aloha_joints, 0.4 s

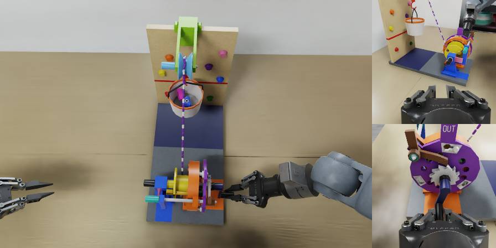R joints 18 23 -83 106 45 -2 -35, 359 -111 58, 3 71 -70, 100 -4 0, 16. L joints -10 9 70 -95 -63 -19 63, 343 331 178, 30 -84 -46, -94 -35 3, 21. Camera 152 1 913, 45 0 -90, 0 -100 0
[-0.180, 0.159, 1.220, -1.659, -1.106, -0.328, 1.094, 0.20, 0.322, 0.402, -1.455, 1.842, 0.778, -0.031, -0.611, 0.16]

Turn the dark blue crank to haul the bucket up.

[-0.180, 0.159, 1.220, -1.659, -1.106, -0.328, 1.094, 0.19, 0.283, 0.380, -1.417, 1.863, 0.759, -0.046, -0.611, 0.00]
